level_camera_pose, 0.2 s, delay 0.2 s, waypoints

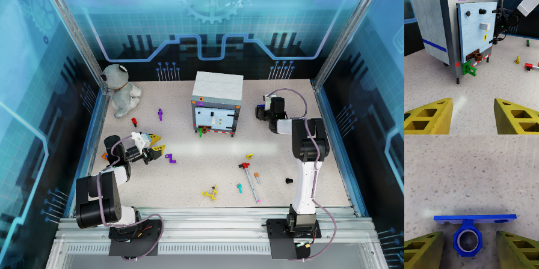R 302 971 725, -7 59 80, 100 0 9, 47. L -179 835 459, 84 14 52, 52 0 -85, 38. Camera 984, -1 86 51, 100 1 0
R575743431493559580600500509047 L455709365584514552552500415038

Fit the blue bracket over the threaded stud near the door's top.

R575743432493558581600499509047 L455709365585514551552500415038
